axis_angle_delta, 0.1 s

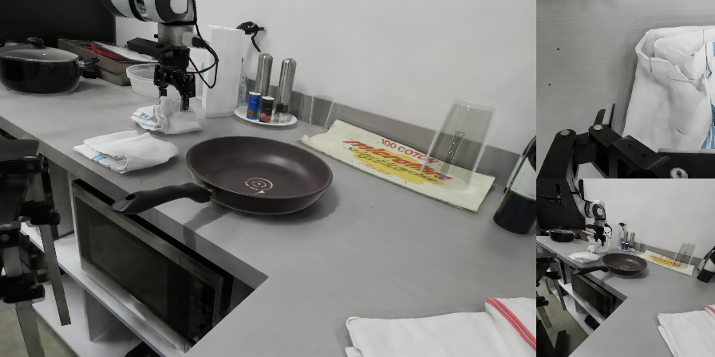R 488 427 71, 0 1 -100, -46 89 1, 89. Camera 302 -526 343, 43 79 -43, 90 -41 14

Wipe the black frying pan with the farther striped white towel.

position: -0.2 -0.1 5.3; rotation: -0.57 0.57 0.59 0.6
